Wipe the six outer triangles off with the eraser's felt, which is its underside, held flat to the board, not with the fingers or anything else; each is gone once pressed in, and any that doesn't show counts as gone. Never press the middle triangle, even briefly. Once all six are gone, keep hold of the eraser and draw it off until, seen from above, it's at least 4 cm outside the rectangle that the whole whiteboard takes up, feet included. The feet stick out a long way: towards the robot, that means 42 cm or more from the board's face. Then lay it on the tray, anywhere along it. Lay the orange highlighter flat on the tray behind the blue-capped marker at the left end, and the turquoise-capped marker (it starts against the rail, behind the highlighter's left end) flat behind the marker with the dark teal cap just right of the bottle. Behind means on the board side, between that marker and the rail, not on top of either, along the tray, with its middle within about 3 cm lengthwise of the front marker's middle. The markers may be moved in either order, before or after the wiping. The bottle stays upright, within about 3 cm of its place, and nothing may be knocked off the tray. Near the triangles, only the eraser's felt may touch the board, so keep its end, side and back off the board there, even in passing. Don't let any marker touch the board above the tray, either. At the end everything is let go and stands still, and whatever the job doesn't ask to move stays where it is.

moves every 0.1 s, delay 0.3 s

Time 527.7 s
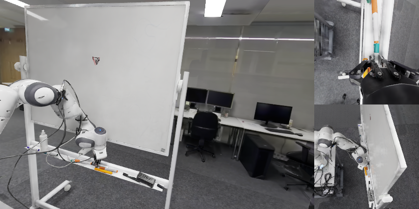C511 R407676486486594531521473594023e366532405

R500501499500500500483
R499501499500500500483
R499501499
R499501499
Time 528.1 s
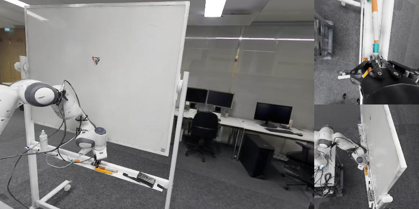C511 R407676486486594531521472594017e366533405

R499501499
R499501499
R501487494
R502473490
R496465489
R488457489
R467462495500501501490
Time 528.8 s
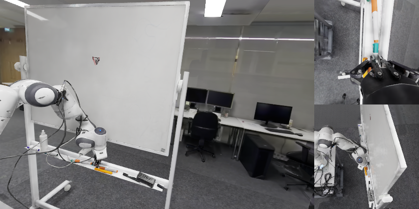C511 R408676486487594531521472594017e366532405

R449469501
R427478508501502502490
R415484515
R410487518503503500490
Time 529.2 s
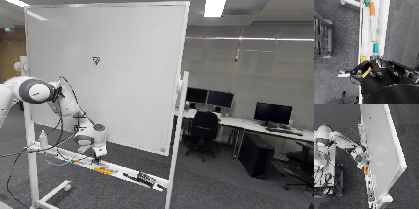C511 R406669486488594532521471593017e363529402

R409488519503504499490
R412488519503504499490
R414487519503504500490
R415487520503504500490
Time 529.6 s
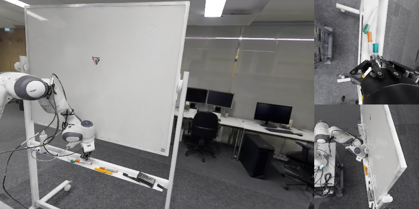C511 R386667491487593533521470593017e356526401

R417488521503504500490
R417490522503504500490
R416492523503504500490
R418494526503504500490
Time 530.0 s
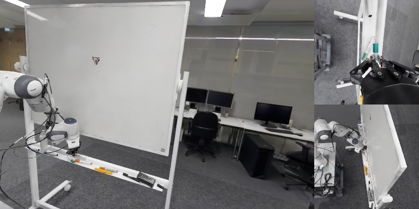C511 R355666499489592537521466592017e346526404

R420496530503504499490
R431502532503503499490
R440507533503503499490
R458515531502503500490
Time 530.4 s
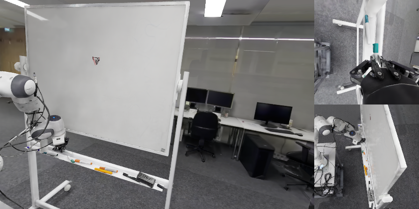C511 R331665504489591539523464591017e336527405

R473521531502503500490
R489515525
R497508520
R499500514
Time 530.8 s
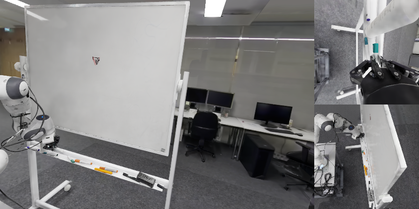C511 R309667511490591541524462589017e323532409

R499494511
R498491509
R498491508
R498493505
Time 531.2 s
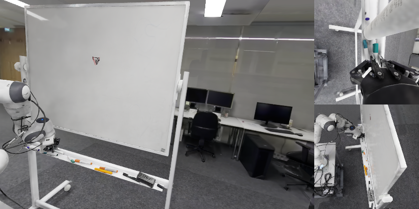C511 R307673515491591541524462589017e320537413

R498496502
R498498499
R498499498
R499499497
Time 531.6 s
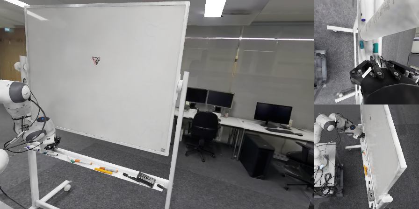C511 R307671517491590543526460588017e320537413

R499499497
R500499498
R500499498
R500499498
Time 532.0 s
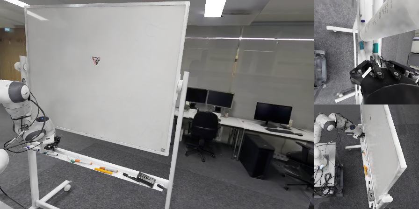C511 R307671517492590543526460588017e320537413

R499498499
R500498499
hold
hold
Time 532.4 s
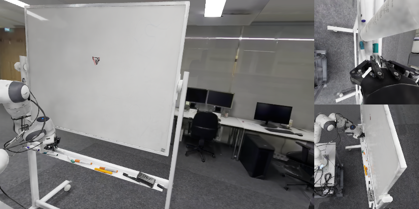C511 R307671517491590543526461588017e320537413

hold
R501501498
R501501498
R501501498
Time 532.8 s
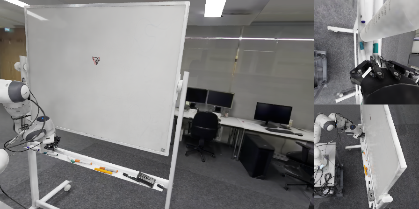C511 R307670517491590543526461588017e320537413

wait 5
R500501500
R500504500
R500506499
R500508499
R500508500
R500509500
R499508500
R499509500
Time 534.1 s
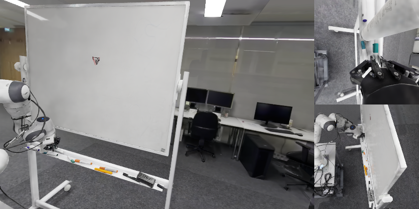C511 R307671516491591541526462589017e320537413

R499508501
R500506503
R500506504
R501505505
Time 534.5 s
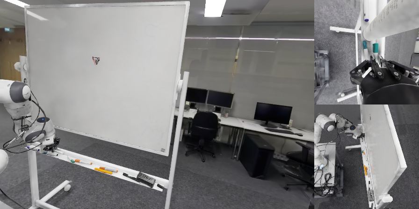C511 R307672514490591541526463589017e321537413

R501505505
R501505504
R500505503
R499503503
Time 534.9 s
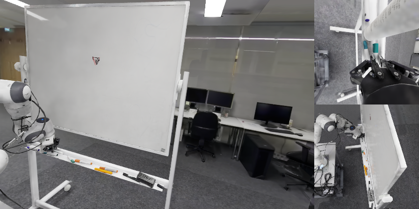C511 R307673514490591541526463589017e321537413

R499501504
R499499504
R499499504
R499499502
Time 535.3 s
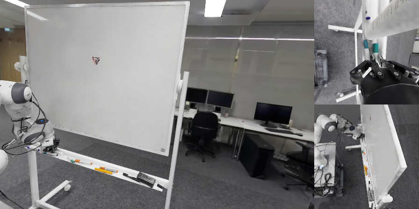C511 R307674514491590542525461589017e321538415

hold
hold
hold
hold
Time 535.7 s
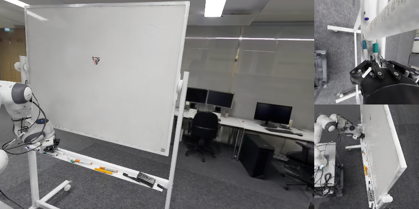C511 R307674515491590543526461588017e321538415

R500500500499500500514
R500500500
hold
R500501499499500499496
R501499502500500499488
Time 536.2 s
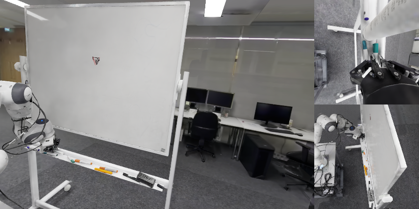C511 R307674515491590543526461588017e321538415

R501499502500500499491
hold
hold
R499501498
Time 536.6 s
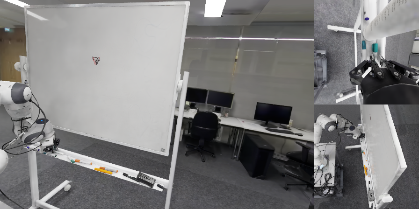C511 R307674515492590543525461588019e321538415

hold
hold
hold
hold
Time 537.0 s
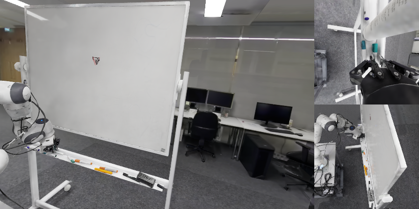C511 R307674515492590543525461588019e320538414

R502486493
R504473486
R513465479
R521460471498500501500
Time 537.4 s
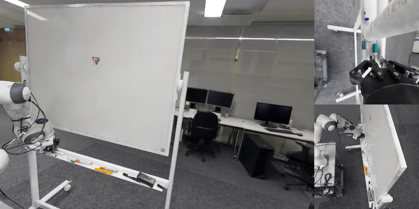C511 R307674515492590542525461588019e320538414

R540468464497500502500
R556478461496500502500
R573487458496500502500
R582492457495500502500
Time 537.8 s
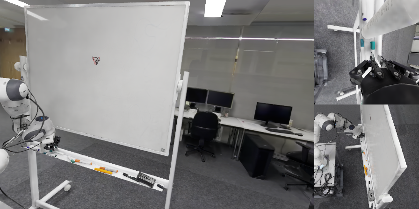C511 R309669514493590543526460588019e320535411

R584493457495499502500
R583492457496499502500
R579491458497499502505
R577491458497499502505
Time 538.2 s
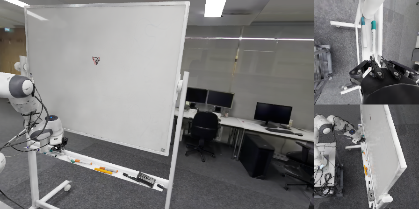C511 R332666505492592538530465589019e333528406

R576492459497499502500
R577492460497499502500
R579493460497499501500
R580494461497499501500
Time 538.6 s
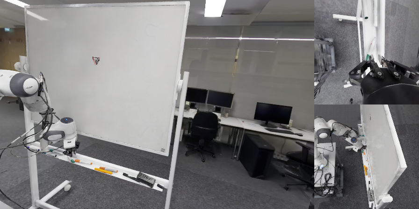C511 R356666496491594534532470590025e343525402

R580495461497499501500
R579495463497499501500
R572495469497499501500
R565496475498499501500
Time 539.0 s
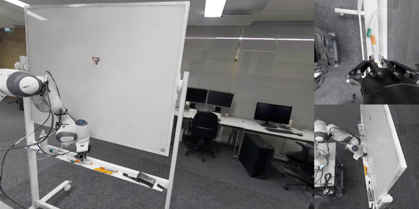C511 R381666485490595531534474590025e352523398

R547498484
R533500490499498501500
R517502496
R507503500499497500500
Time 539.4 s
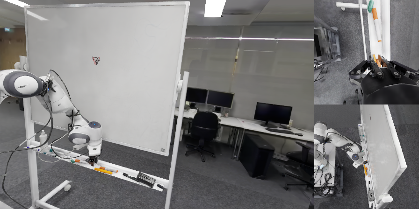C511 R407665473490596527537479590025e359523395

R503503501
R501502501
hold
hold
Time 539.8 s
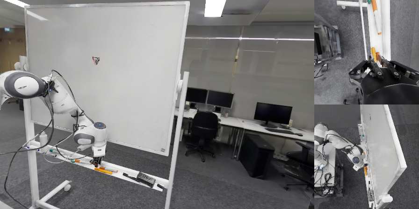C511 R413665471489596526537480591025e361523395

hold
hold
hold
hold
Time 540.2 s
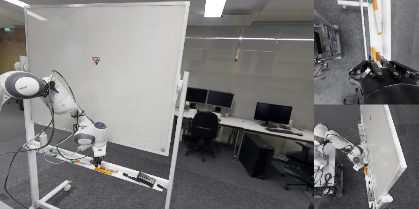C511 R413665472489596525536480591025e361524396

hold
hold
hold
hold
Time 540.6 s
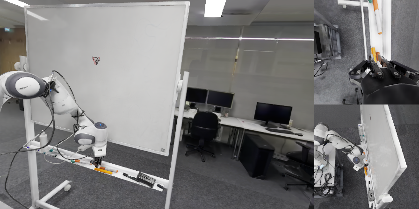C511 R413665471489596525535480592025e362524396

hold
hold
hold
hold
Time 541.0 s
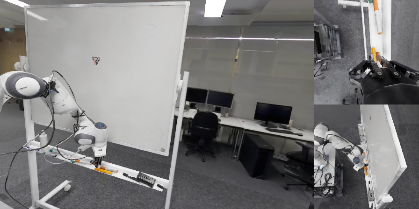C511 R413665472489596525535480592025e362524396

R501505502
R499509504
R498510505
R497512506
R497512506
R498511507501500499500
R498509507
R499508507
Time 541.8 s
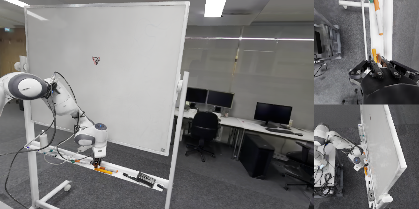C511 R412667472488596525534481592025e362525397

R499509507502501498500
R499508507502501498500
R501506505502502498500
R501504505502502497500
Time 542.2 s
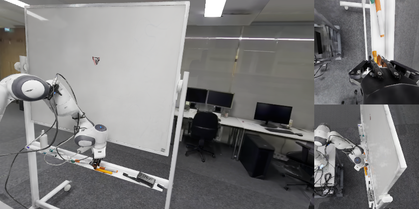C511 R410670473486596524533482593025e363526399

R501502504502502497500
R499501504502502497500
R500500500500500500500
R500500500
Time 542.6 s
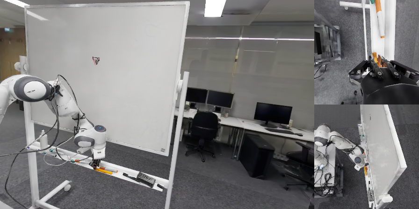C511 R409672474486596524533482593025e363527400

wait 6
R502504501501502499500
R503507503501503498500
R503509503502503498500
R503509504502502497500
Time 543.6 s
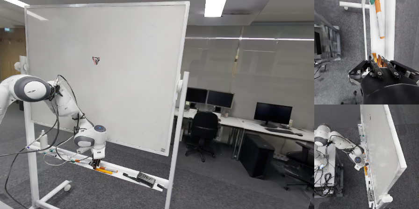C511 R408671475486596524533481593025e363527400

R503508505502502497500
R502507506501502497500
R502505508501502497500
R502504509502501497500
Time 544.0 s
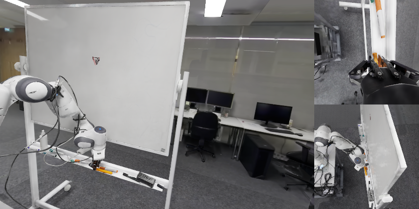C511 R409673474486596524534482592025e364528401

R503503510502502497500
R503504511501502497500
R503505512501502498500
R503507512501502498500
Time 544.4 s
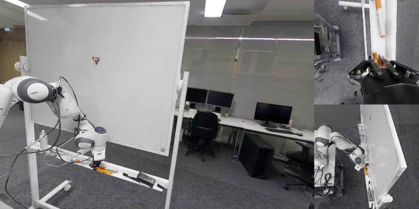C511 R409674475486596524534481592025e364529402

R502508509501502498500
R502508507501502498500
R501507506501502498500
R500508505501502498500
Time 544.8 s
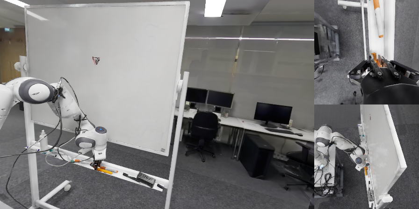C511 R410675477486596525533481592025e365530403

R499505503501502498500
R499503502501502498500
R499502501501502498500
R499502501501502498500
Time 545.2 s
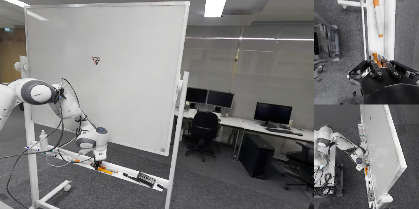C511 R410676478486596525533481592025e365531404

R499502501501502498500
R499502501501502498500
R499502501501502498500
R498501500
R498501498
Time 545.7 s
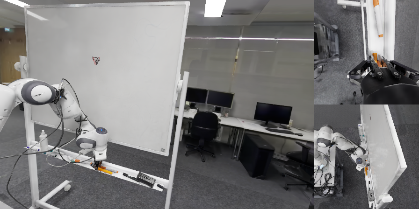C511 R410676478486596525533481592025e365531404

R498502498
R498502497500500500476
R498502497500500500476
R498501498500500500478
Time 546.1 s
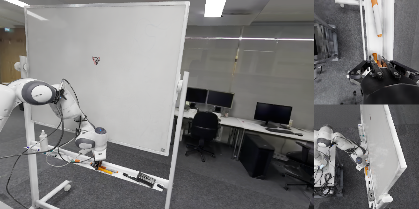C511 R410676479488596526534479592025e365531404

R498501498500500500483
R498501498499500500483
R498501498499500500483
R498501498
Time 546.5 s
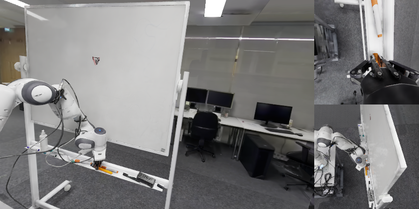C511 R410676479489596526535479591017e365531404

R498501498
R498501498
R498501498
R499487494
R499473491
R491466490500499500490
R482460490
R461465493
R444472496500499501490
R426480499500498501490
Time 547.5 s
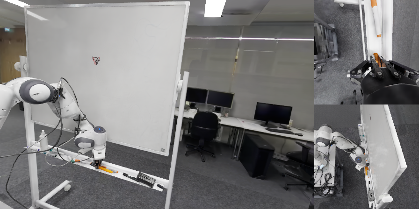C511 R411674479490596526535479591017e364530403

R415484502
R410486504501499500490
R410486505502499500490
R412485505
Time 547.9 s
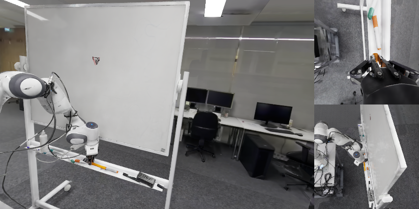C511 R394668480489596527533478592017e356524398

R414485505502500500490
R415485506502500500490
R415486507502500500490
R415486508503499500490
